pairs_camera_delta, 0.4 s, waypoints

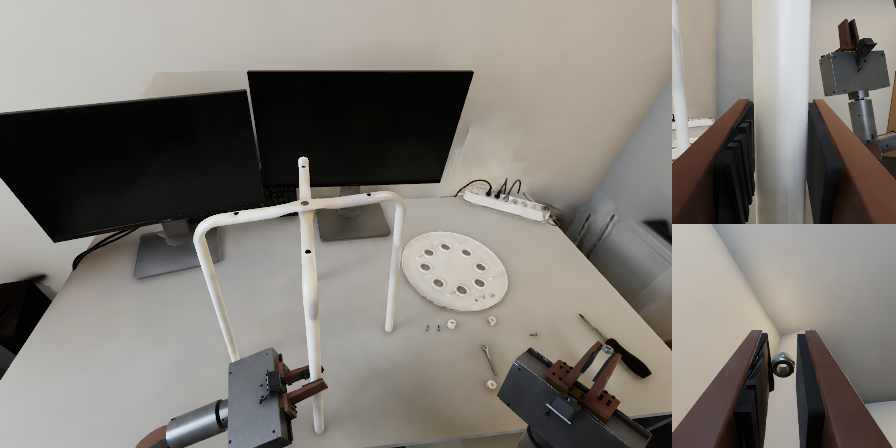R 317 163 383, 10 -88 -46, 55 43 -71, 10. L -32 253 527, 93 -37 1, 25 60 -76, 19. Base. Head 0 42. Camera 761, 1 -75 -67

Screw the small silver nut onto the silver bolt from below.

R: position x=+1 y=+0 z=+0 grip=-3 | L: position x=-2 y=-11 z=+12 rotation rx=-0.7 ry=-0.1 rz=+0.3 grip=-19 | base forward=+0 left=+0 turn_left=+0.0 | head pan=+0.0 tilt=-0.1
